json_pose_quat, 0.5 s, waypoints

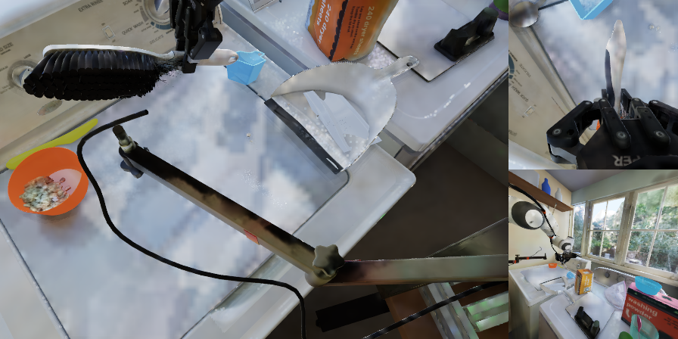R 558 -477 142, 36 11 -93, -22 98 3, 23. Camera 566 -62 533, -13 -44 -89, -96 28 0
{"arm": {"position": [0.558, -0.477, 0.142], "rotation": [0.187, -0.104, 0.976, 0.034], "gripper": 0.023}}

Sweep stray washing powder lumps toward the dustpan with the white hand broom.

{"arm": {"position": [0.579, -0.501, 0.115], "rotation": [0.085, -0.291, 0.953, 0.027], "gripper": 0.000}}
